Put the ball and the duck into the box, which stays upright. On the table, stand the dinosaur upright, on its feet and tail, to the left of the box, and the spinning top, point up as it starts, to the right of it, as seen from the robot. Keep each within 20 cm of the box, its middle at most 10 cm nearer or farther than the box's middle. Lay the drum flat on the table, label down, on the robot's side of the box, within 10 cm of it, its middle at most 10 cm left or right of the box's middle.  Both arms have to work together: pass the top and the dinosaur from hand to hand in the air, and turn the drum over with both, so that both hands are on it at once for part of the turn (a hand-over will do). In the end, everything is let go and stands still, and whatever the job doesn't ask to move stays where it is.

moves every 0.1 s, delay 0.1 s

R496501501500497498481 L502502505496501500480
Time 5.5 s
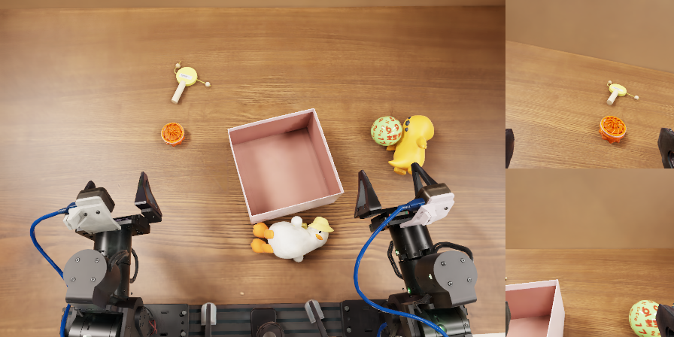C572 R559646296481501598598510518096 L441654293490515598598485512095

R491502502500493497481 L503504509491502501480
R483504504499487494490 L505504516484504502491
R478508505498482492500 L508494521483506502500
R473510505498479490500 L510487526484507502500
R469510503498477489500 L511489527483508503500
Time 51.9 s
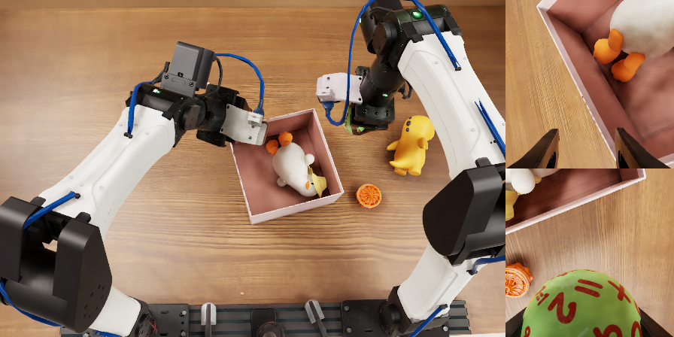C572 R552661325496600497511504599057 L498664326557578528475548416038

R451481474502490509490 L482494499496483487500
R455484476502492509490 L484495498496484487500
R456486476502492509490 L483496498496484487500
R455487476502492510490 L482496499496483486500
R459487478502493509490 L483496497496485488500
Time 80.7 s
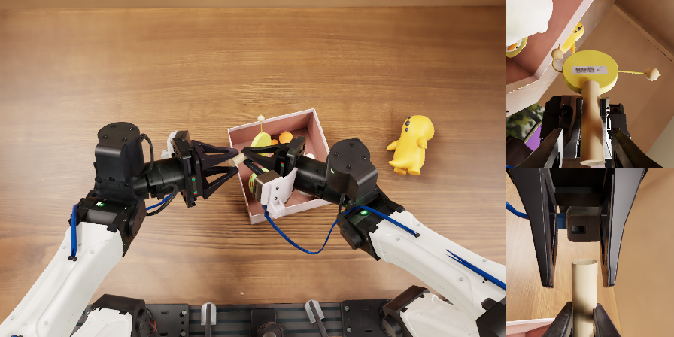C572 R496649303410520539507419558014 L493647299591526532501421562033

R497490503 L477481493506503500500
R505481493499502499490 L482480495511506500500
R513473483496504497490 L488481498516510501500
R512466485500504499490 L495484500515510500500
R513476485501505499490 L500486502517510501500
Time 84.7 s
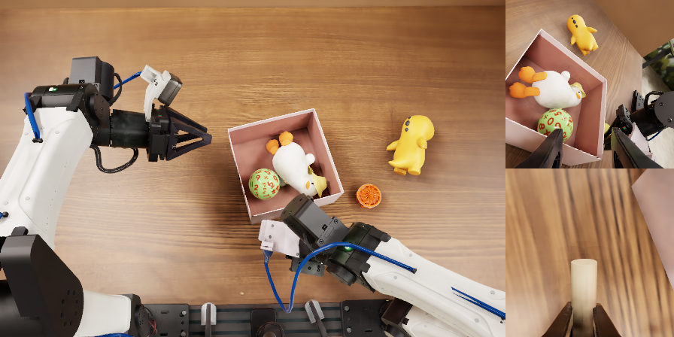C572 R519691268467594510518495598014 L482642309593537508532436430033

R505506496500499497490 L503498506503503499500
R504505496501499497490 L503498506502502499500
R504505497501498497490 L503498505
R504505497501498497490 L503498505
R504504498 L503498504
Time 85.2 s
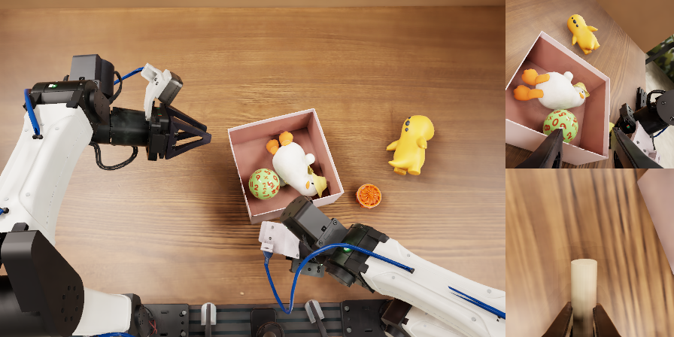C572 R520693267468594510518496598014 L482642310592537508531439427033

R503502498 L503498502
L503498500
L502498499
L502498499
L501498500
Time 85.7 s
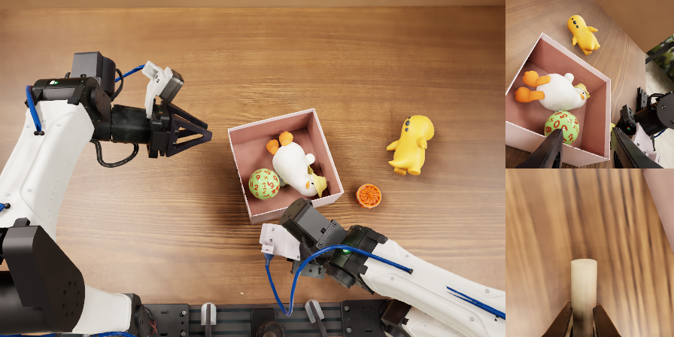C572 R520693267470595510517495598014 L482642310593537508531439427033

hold
hold
hold
hold
R500499500500500501523 L500501500500500500540
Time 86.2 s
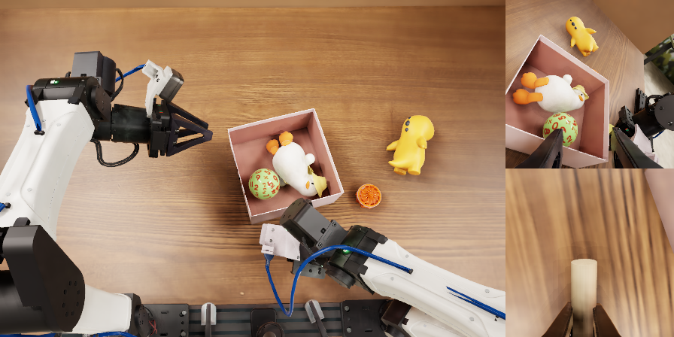C572 R521693266470595510516495599014 L482641310593536507530439427033

R500499500500500501523 L500501500500500500540
R500499501500500500517 L500501500500500500538
L500501500500500500521
L500501500500500500510
R499499501
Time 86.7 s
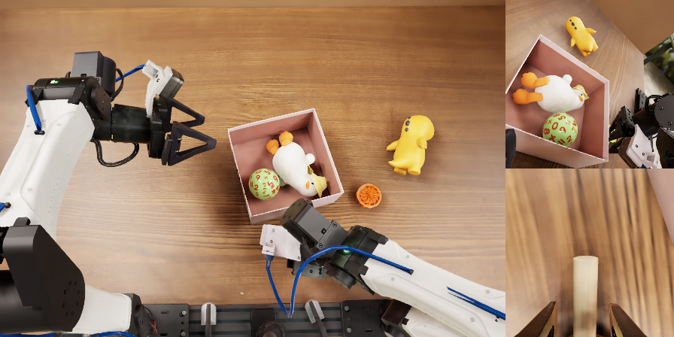C572 R521694266470595510516495599035 L482641310593536507530439427093

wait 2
R495485504502501503500
R492470507503501504500
R489456509504501505500
R488449510504501506500
R492451507503501504500
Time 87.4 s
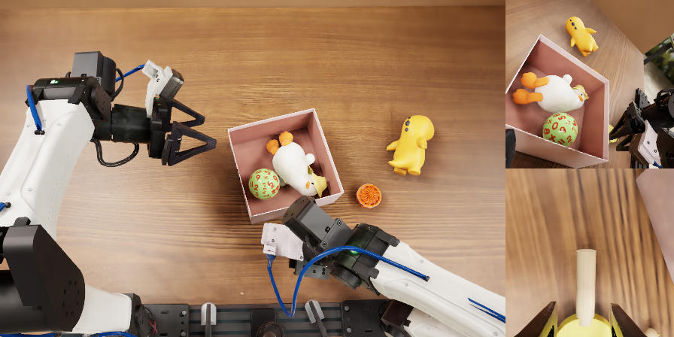C572 R521686266470595510516495599035 L482641310593536507530439427093

R498453508502504503500
R501452510502506503500
R503455512502508503500
R511469517501515503500
R520484521500522502500
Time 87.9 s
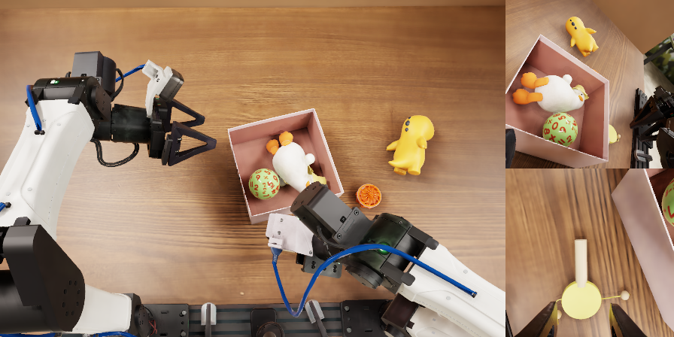C572 R523669267470595511520495598035 L482641310593536507530439427093

R526494523499526501500
R527497523499527501500
R528499523499527501500
R530500522498528501500
R531501521498528501500
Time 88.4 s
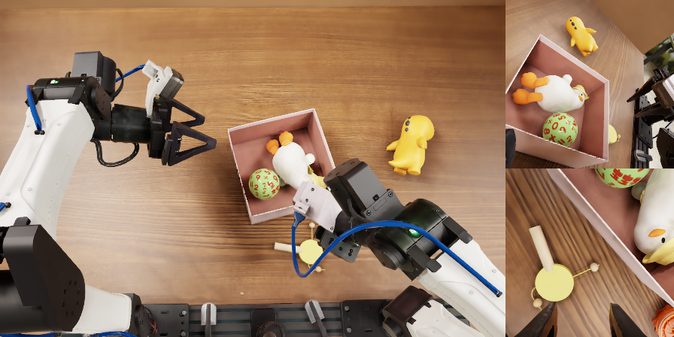C572 R534666276474595519549496587035 L482641310593536507530439427093

R531502520498528500500
R531502520498528500500
R531502520498528500500
R532502521498528500500
R531502522498528501500
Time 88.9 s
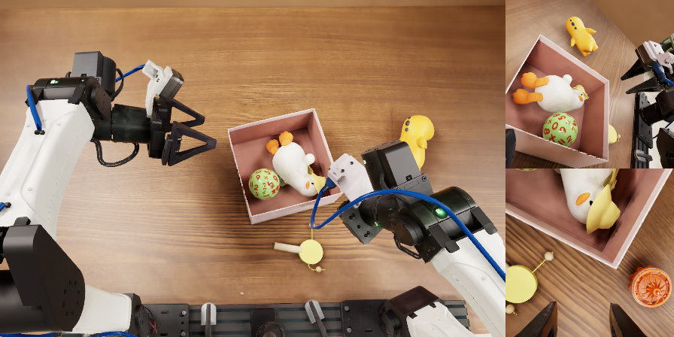C572 R546667284481595525576498564035 L482641310593536507530439427093

R530501524498528501500
R530498526499528501500
R530496528500528501500
R530495529501529501500
R531496528501529500500
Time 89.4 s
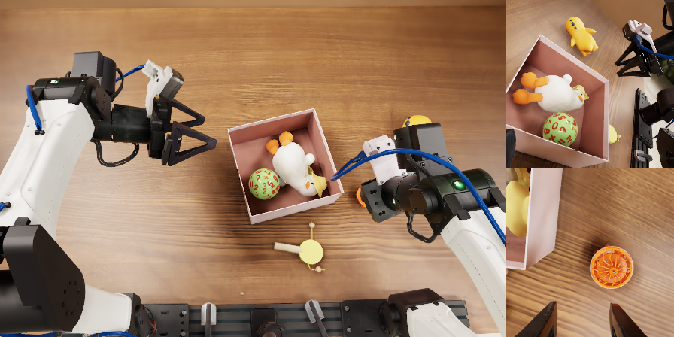C572 R559669291490596525594501534035 L482641310593536507530439427093

R531496527501529500500
R531496527501528500500
R531496526501528500500
R529496525501526500500
R528496524502525500500
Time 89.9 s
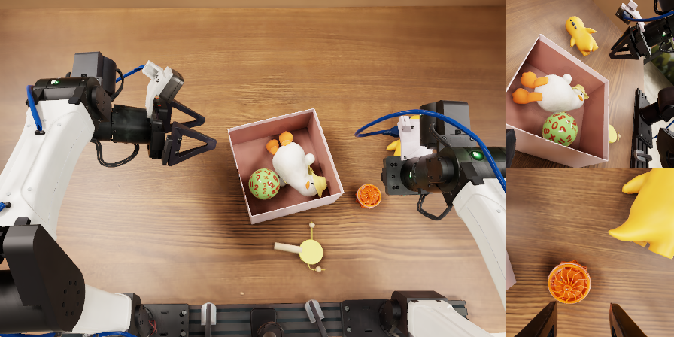C572 R570669299499597525600501502035 L482641310593536507530438427093

R526496522502523500500
R524497520502521500500
R517497516502516499500
R516497515502514499500
R516496515501513499500
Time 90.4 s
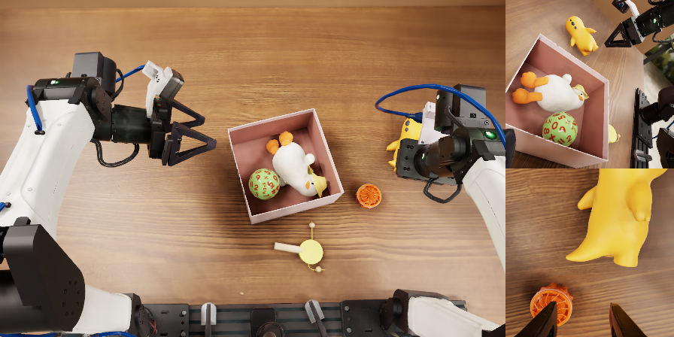C572 R578669305504597524598501479035 L482642310593536507530438427093

R515496514501512499500
R513497513501511499500
R513497511501511499500
R513498510501511499500
R512498509501510499500
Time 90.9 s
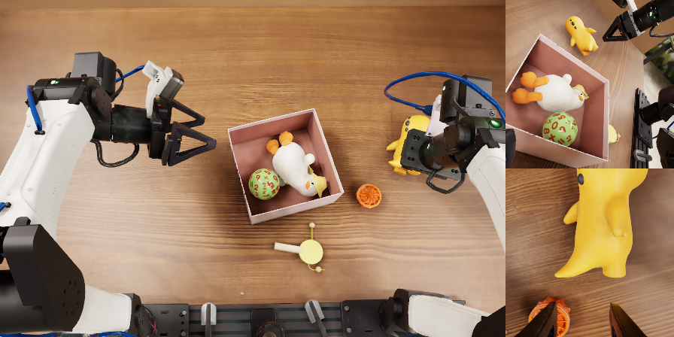C572 R581669308507597523595501469035 L482642310593536507530438427093

R511498509501509499500
R511497509501508499500
R511497509501508499500
R509498508501506499500
R507498507501505499500
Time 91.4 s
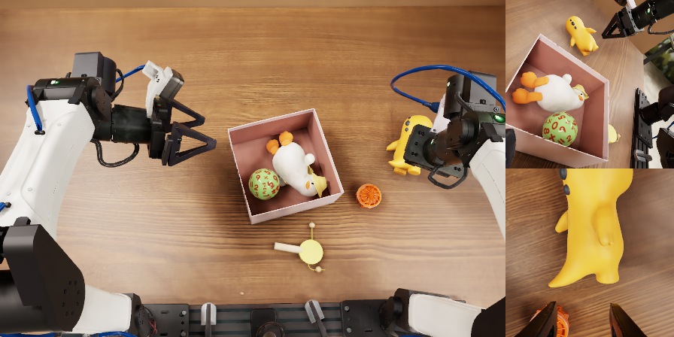C572 R583669309508597523593501464035 L482642310593536507530438427093

R506498506501504499500
R506498506501504499500
R506498506501504499500
R506498506501504499500
R505498505501504499500
R504499503
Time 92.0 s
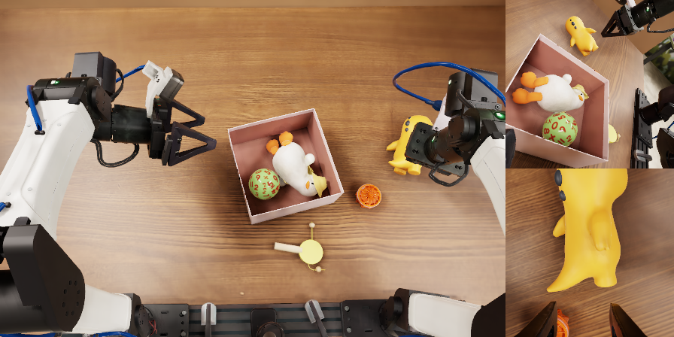C572 R584668310509597523592501461035 L482642310593536507530438427093

R502499502
hold
hold
hold
hold
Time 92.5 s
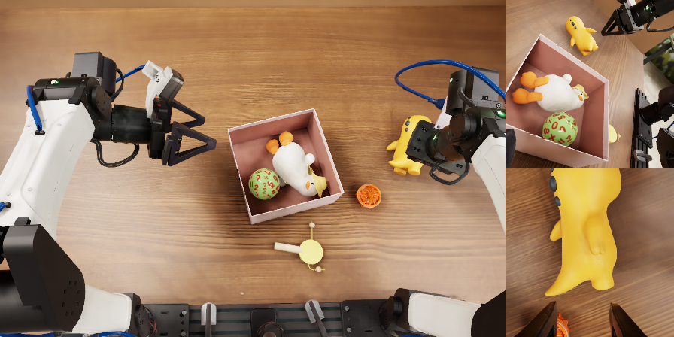C572 R585668310510597523591500459035 L482642310593536507530438427093

R501504501500499500540
R502508502500499500540
R503517502499500500531
R503524500498499501514
R502531497496499501507
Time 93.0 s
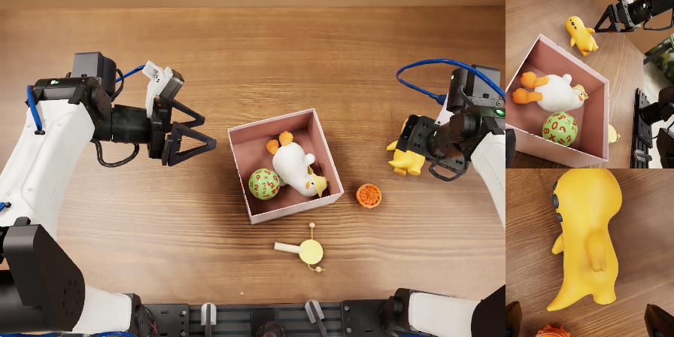C572 R586669313511596526591501458081 L482642310593536507530438427093

R502536493495499501500
R500535493495498501500
R500534492495498501500
R499531492495497501500
R498529491495497501500
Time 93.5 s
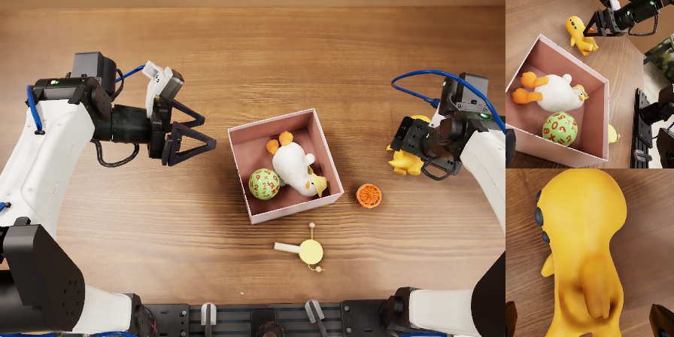C572 R588679317512595527590501457088 L482642310593536507530438427093

R497523490495497501500
R497521490495497501500
R498520490496497501500
R497519489495497501500
R497519488495497501500
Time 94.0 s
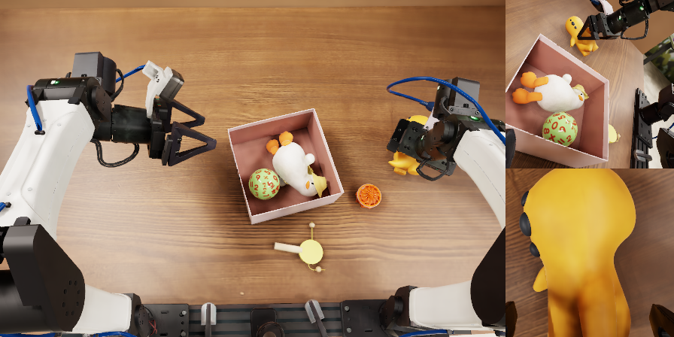C572 R589685318512596527590501457088 L482642310593536507530438427093

R497518490496497501500
R497516489496497501500
R497516488495497501500
R497515488495497501500
R497515489495497501500
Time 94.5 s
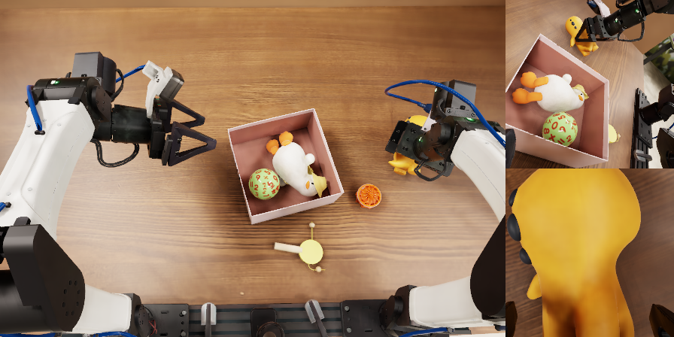C572 R589687319512596527590501457088 L482642310593536507530438427093

R497515489496497501500
R497513489496497501500
R496512487496498501500
R496512487496498501500
R496511487496498501500
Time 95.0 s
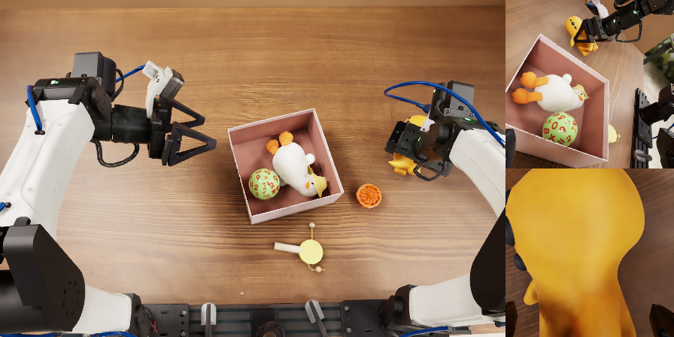C572 R589689319512596527590501457088 L482642310593536507530438427093

R496510488496497502500
R496510488496497501500
R497508491497498501500
R497505494498498501500
R497502498
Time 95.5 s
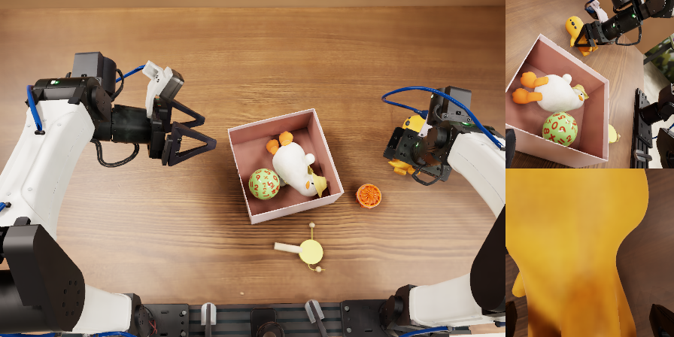C572 R589691316511596524591500458088 L482642310593536507530438427093

R498501499
hold
hold
R499500500500500501460
R499500500500500501460
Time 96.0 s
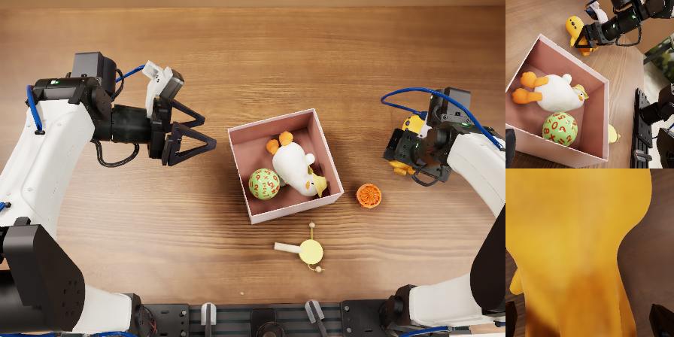C572 R589691316510597524591500459078 L482642310593536507530438427093

R500500499500500500460
R501500499499501499460
R501500499499501499460
R501500499499501499460
R501500500500501499460
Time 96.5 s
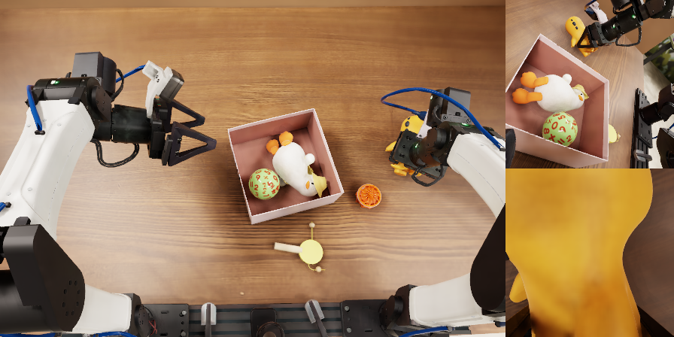C572 R588691316509597524591501459058 L482642310593536507530438427093

R502485503502500499490
R503470506503500499490
R503460511505500498490
R504448515509501498490
R505439518511501497490
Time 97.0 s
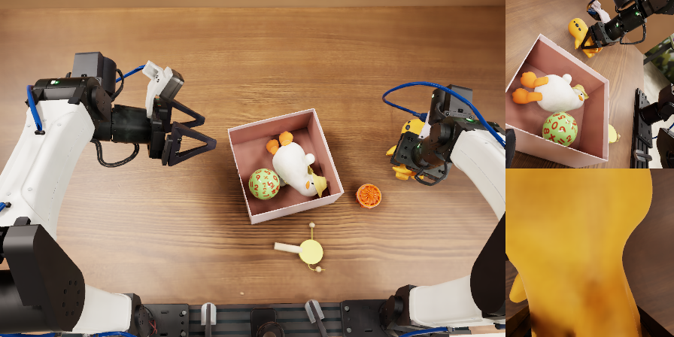C572 R587689313508598518591500459058 L482642310593536507530438427093

R504434515510500498490
R504447515510500498490
R501449513509499498490
R498447507506498499490
R496443507507498499490
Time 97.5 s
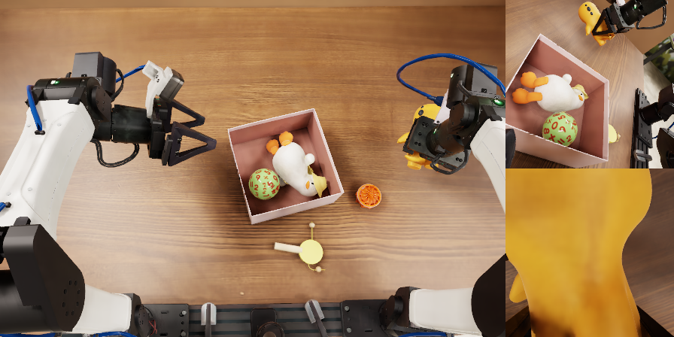C572 R588672313509598518591500459057 L482642310593536507530438427093

R485451510511490501490
R473463509513483504490
R462475506511476507490
R456482504511473509490
R454487501510472509490
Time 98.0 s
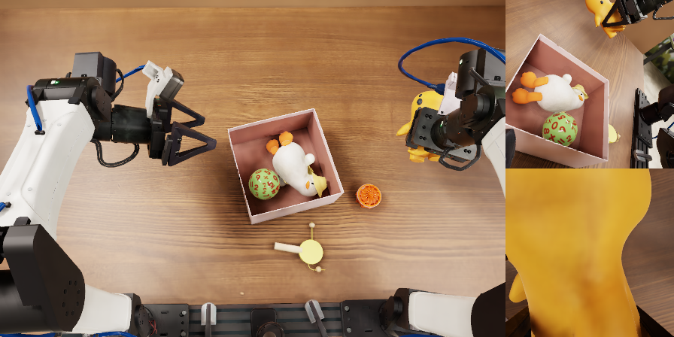C572 R583662314505597523595502469057 L482642310593536507530438427093

R452490499510471510490
R452489499510471510490
R451488498510471510490
R451488498511471511490
R450488498511470511490
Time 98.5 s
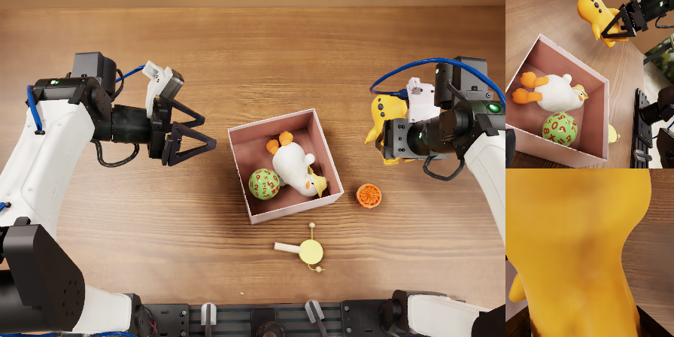C572 R566662313485595528599514505057 L482642310593536507530438427093

R450487497511470511490
R450487496511470512490
R450486496511471512490
R450486495511471512490
R450486494510470512490
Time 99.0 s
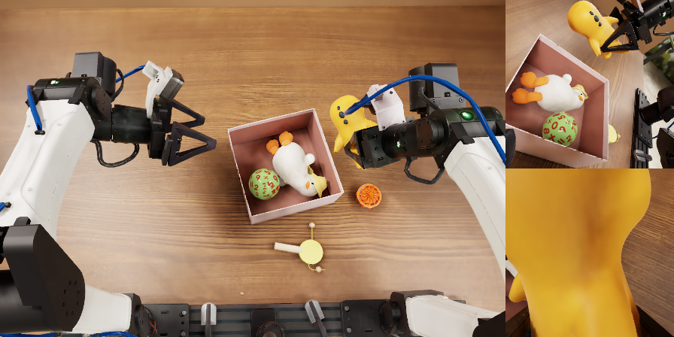C572 R550662312466590527589522539057 L482642310593536507530438427093

R450487493510470512490
R450489494509470513490
R450491494508470513490
R452492494508471512490
R453488496509472513490
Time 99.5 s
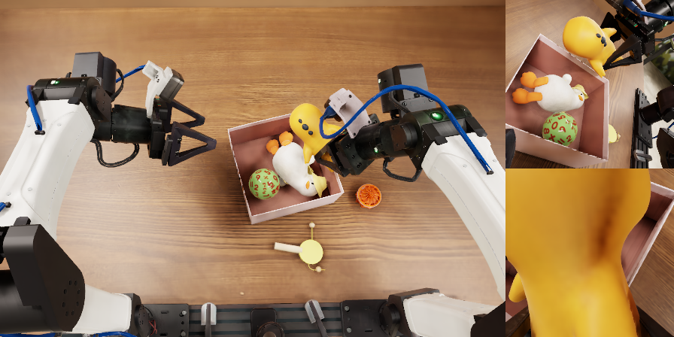C572 R536661309451585519571526565057 L482642310593536507530438427093

R456485497509474513490
R457482499509476513490
R459480501510478513490
R462480501510479512490
R472481502508484510490
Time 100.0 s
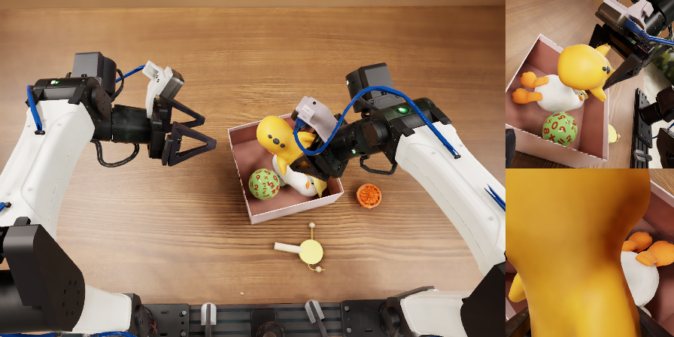C572 R522663306439579506545528585057 L482642310593536507530438427093

R474481502507486510490
R475481501506487510490
R476482500506488509490
R478483499505489509490
R479483500505490509490
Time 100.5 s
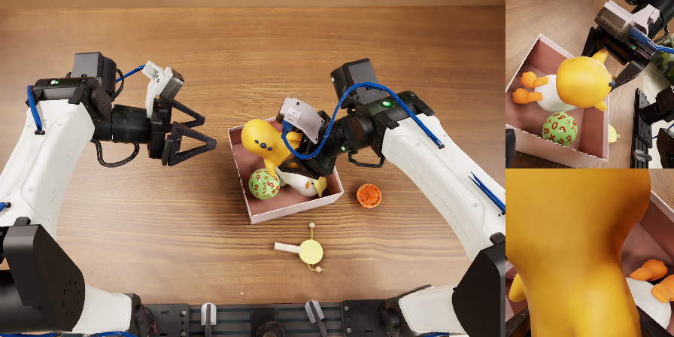C572 R516662306435576500532526591057 L482642310593536507530438427093

R479483500504491509490
R480483500504491508490
R481482500504491508490
R482483500504492508490
R483483500504493508490
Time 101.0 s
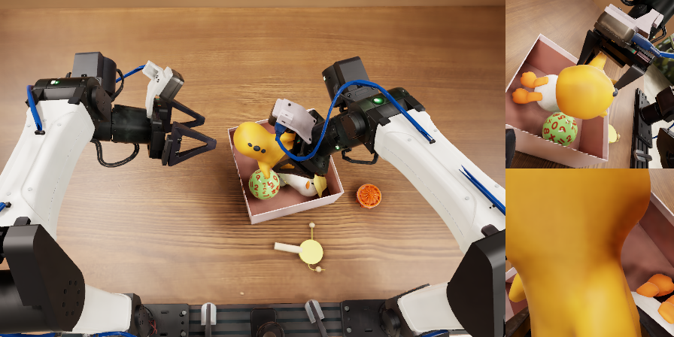C572 R513662306434575497525526593057 L482642310593536507530438427093

R485484500504494508490
R486483501503495507490
R487483502503495507490
R487483502503496507490
R487484501503496507490
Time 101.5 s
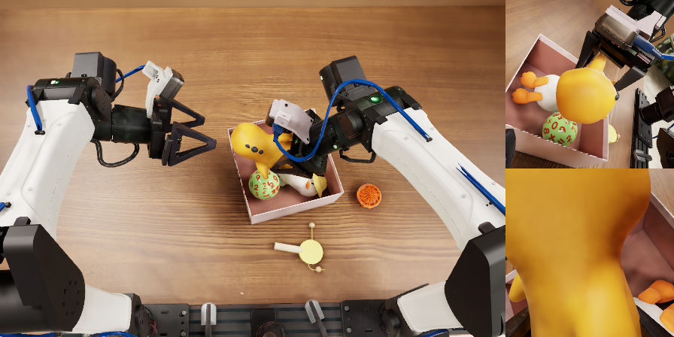C572 R511662306433574496522525594057 L482642310593536507530438427093

R490487500502497506490
R493490501502498504490
R496494501502499502490
R498497501
hold
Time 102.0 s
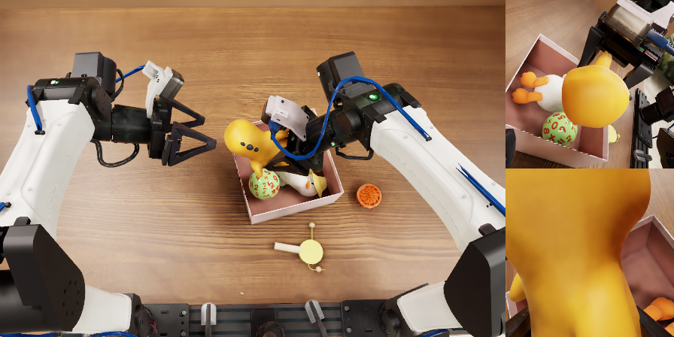C572 R508658306429571495517525595057 L482642310593536507530438427093

hold
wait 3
L505501499
L510503498
L517505496
L521503494
